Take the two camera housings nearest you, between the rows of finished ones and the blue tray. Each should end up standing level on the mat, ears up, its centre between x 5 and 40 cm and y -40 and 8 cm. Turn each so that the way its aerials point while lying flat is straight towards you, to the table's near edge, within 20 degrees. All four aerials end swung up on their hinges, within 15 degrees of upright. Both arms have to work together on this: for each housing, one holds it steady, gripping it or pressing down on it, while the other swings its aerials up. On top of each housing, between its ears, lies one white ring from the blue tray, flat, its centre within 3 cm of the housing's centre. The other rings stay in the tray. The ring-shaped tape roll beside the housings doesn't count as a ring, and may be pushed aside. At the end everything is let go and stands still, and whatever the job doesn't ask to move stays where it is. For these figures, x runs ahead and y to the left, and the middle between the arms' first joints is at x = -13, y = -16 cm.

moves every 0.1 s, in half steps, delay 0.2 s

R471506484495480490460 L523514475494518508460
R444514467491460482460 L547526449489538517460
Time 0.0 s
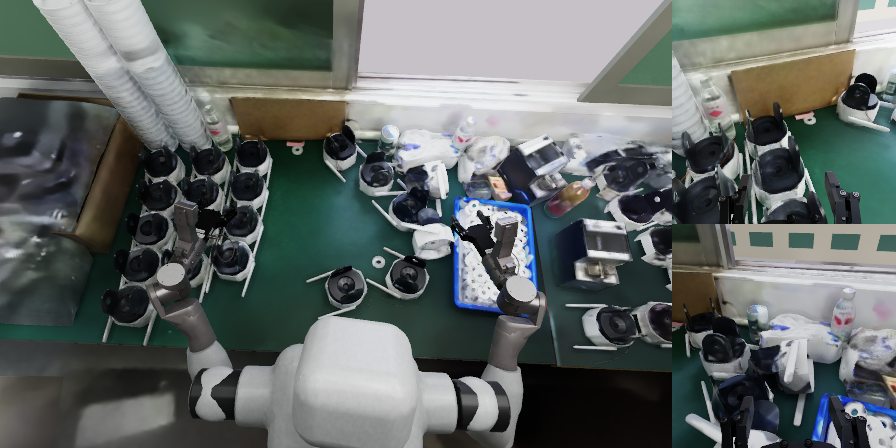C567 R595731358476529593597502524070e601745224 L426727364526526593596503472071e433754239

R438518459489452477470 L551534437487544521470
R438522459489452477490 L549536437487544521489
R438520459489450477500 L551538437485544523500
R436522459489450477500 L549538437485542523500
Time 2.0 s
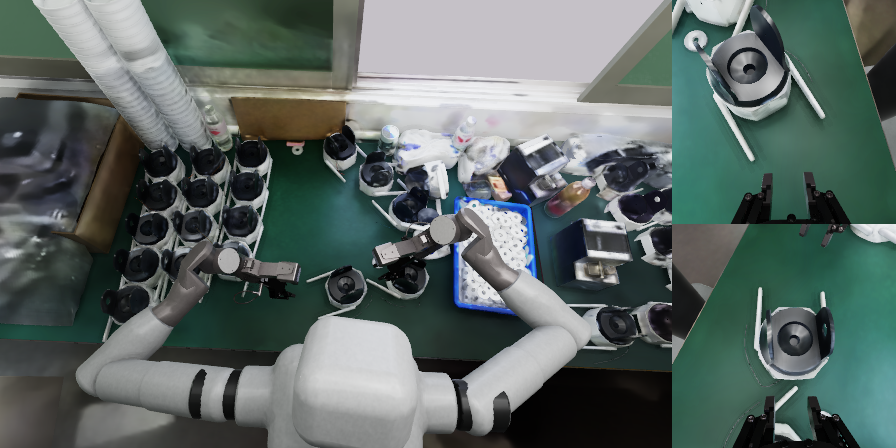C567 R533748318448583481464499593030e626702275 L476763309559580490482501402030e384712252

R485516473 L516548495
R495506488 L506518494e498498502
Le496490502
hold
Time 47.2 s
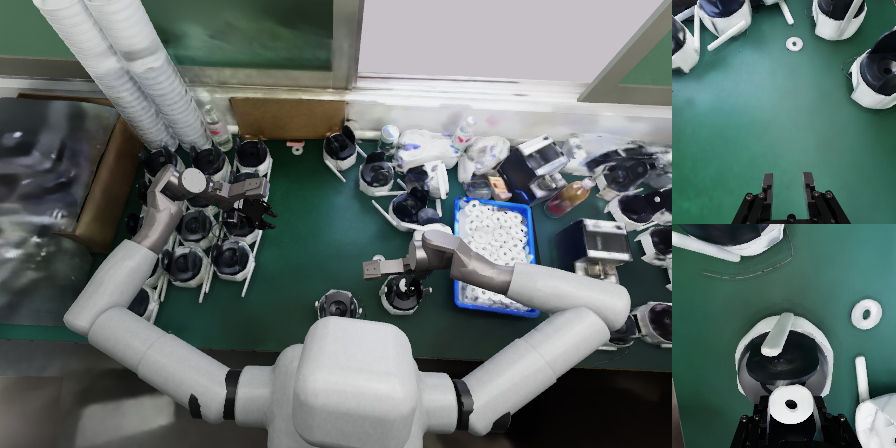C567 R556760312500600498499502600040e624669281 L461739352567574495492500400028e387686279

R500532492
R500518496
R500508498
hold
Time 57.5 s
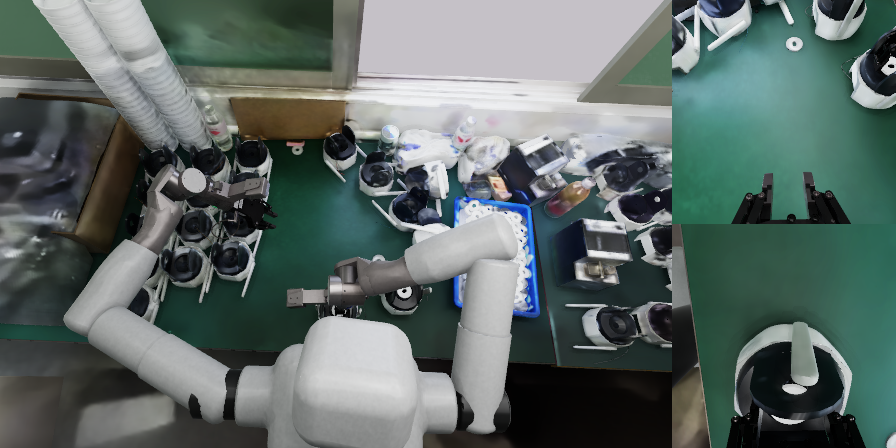C567 R507768297496600500503500600055e572653304 L461739352567574495492500400028e387686279

R504404500
R507396510502498504500
R515404515500496506500
R536428538501490512500e592482459
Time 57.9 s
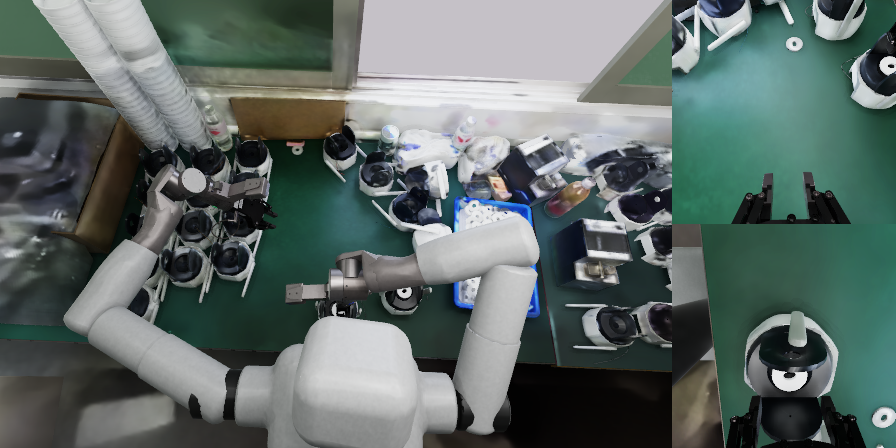C567 R508753296496600499502501600055e578646300 L461739352567574495492500400028e387686279

R555450555499486518500e612498452
R574462564497484520500
R576466566497484522500
R578468568497484520500
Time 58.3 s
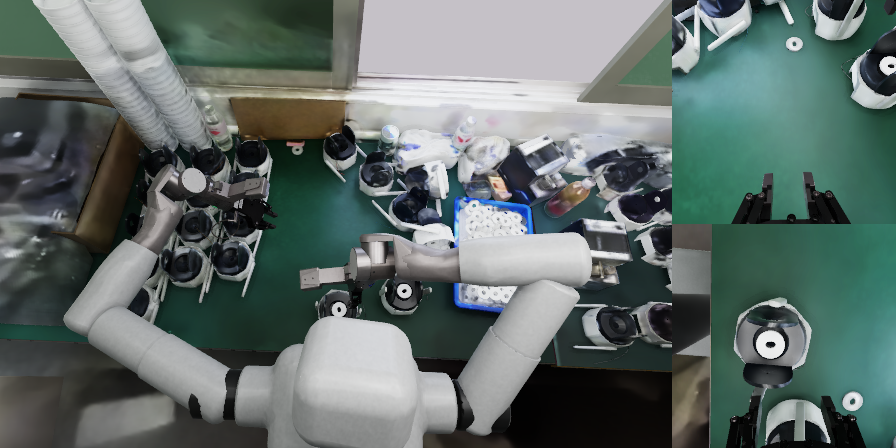C567 R515740305486599498492501600055e595643291 L461739352567574495492500400028e387686279

R578468570499484520500
R548480545499492512500
R519492517
hold
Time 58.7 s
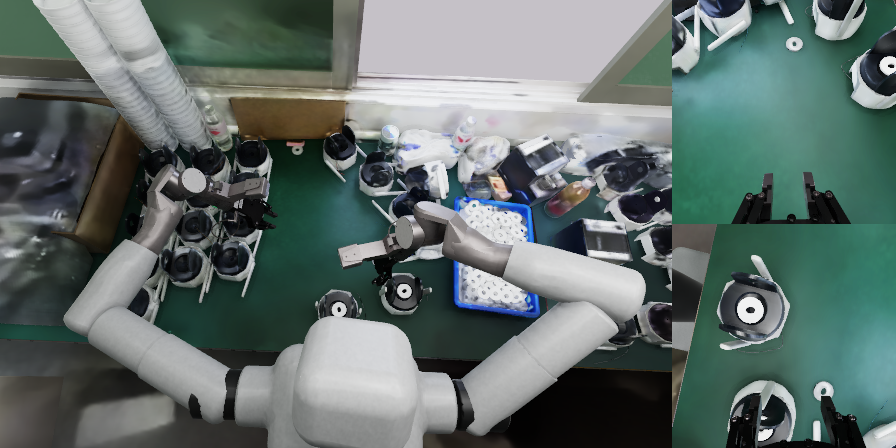C567 R529734317473596494479500598055e612646281 L461739352567574495492500400028e387686279

hold
hold
hold
hold
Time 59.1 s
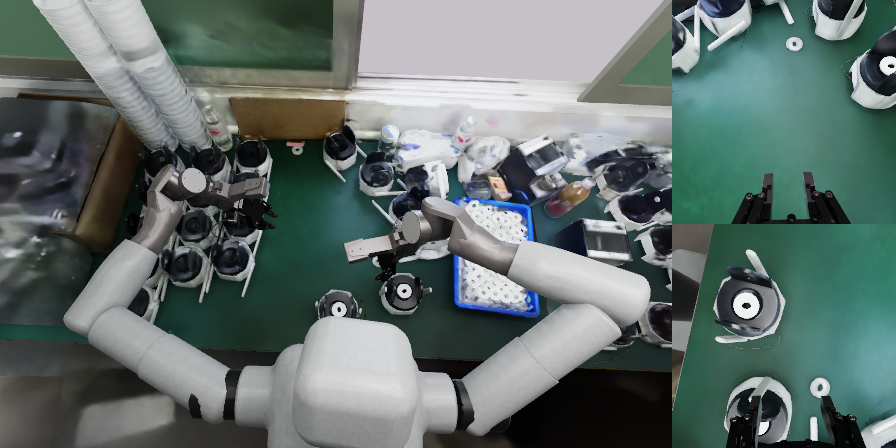C567 R530733318472596494479500598055e613647280 L461739352567574495492500400028e387686279

hold
hold
hold
hold
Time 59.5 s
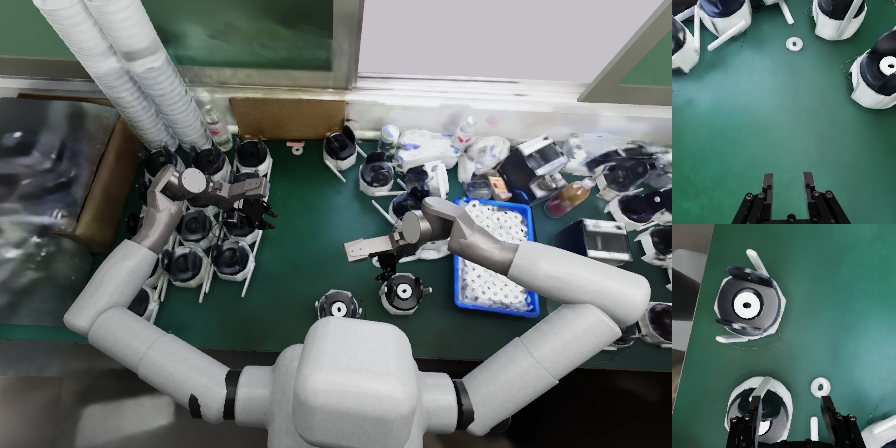C567 R530733318472596494479500598055e613647280 L461739352567574495492500400028e387686279

hold
hold
hold
hold
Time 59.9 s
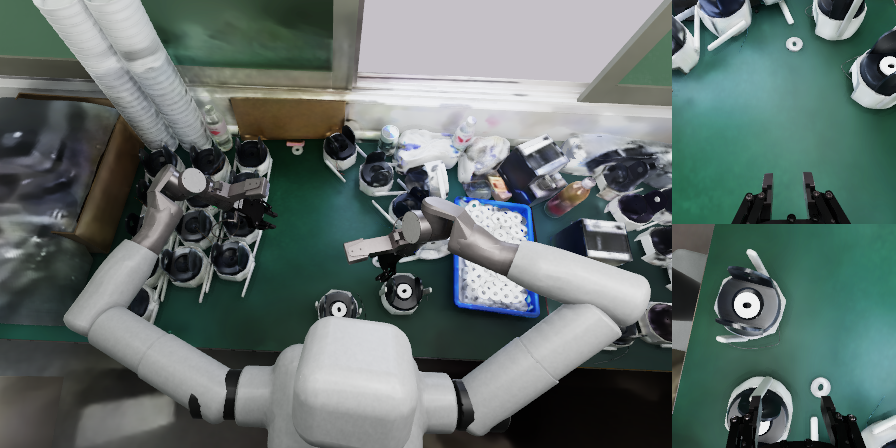C567 R530733318472596494479500598055e613647280 L461739352567574495492500400028e387686279

done
